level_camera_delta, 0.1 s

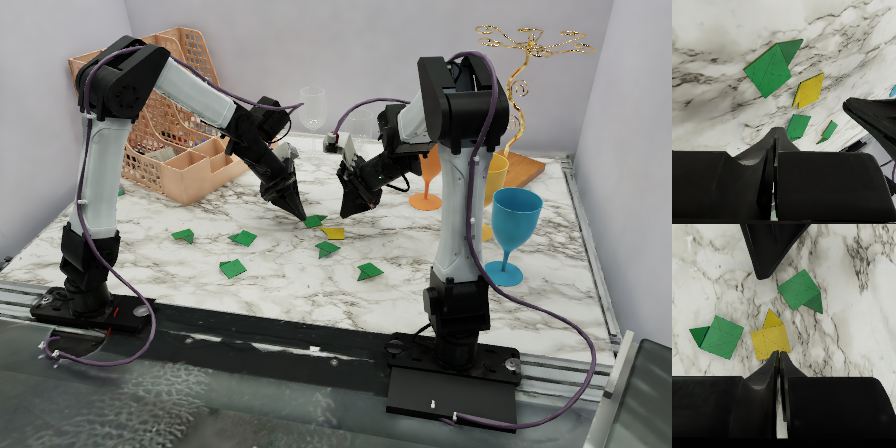R 17 628 978, -75 62 22, 22 -7 97, 0. L -72 644 990, 58 81 5, 81 -58 2, 0. Camera 687, 0 56 83, 100 0 0

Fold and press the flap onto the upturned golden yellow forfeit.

R492516491498496504500 L502510506497499495500
